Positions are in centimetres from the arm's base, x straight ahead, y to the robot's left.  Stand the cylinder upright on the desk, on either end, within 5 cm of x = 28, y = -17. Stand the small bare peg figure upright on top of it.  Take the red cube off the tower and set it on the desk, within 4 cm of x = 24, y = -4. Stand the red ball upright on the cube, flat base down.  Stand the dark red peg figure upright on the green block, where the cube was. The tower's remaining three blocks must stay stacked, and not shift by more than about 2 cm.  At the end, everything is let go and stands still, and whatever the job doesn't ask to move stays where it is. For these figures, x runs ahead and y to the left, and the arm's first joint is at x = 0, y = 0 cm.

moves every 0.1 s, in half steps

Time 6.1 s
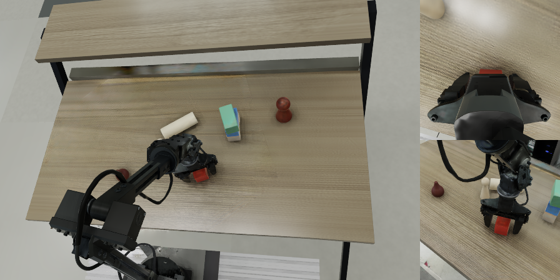C563 R453688314499600499404499471050

hold
hold
R501486505
R503472511
R497446510500496500500
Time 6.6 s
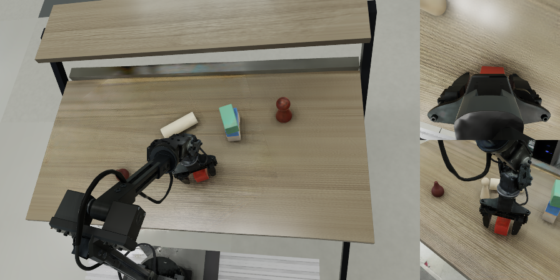C563 R452687313498600495404496472050

R492426509503492499500
R463422511507480497500
R433428511507470497500
R393448511504452498500
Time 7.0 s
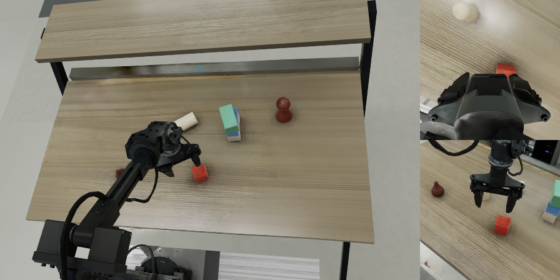C563 R444675314498600496409496459050

R373462513507438497500
R359480506504430498500
R356492502502430497500
R368504498500442496500
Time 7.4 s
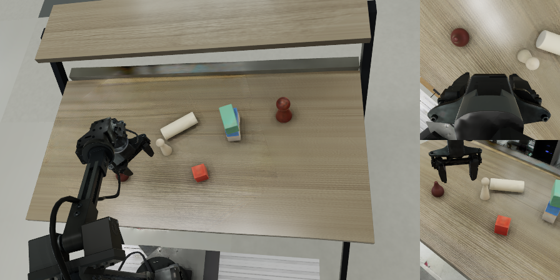C563 R419671317499600500432499427050

R382516494498452496500
R416530496499468497500
R444540499499480497500
R472536500499490497500
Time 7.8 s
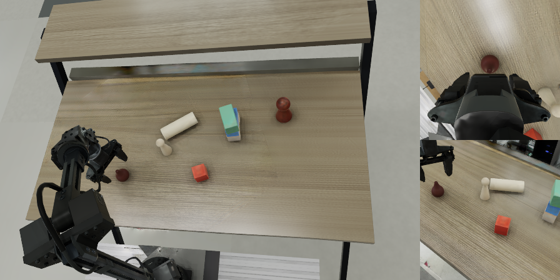C563 R405677316500600498448498415050

R488528500
R499514502
R499504502
hold
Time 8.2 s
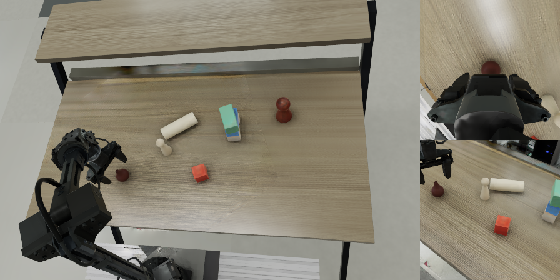C563 R404679316500600498448499414050

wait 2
R500498504
hold
R502512504
R502524504
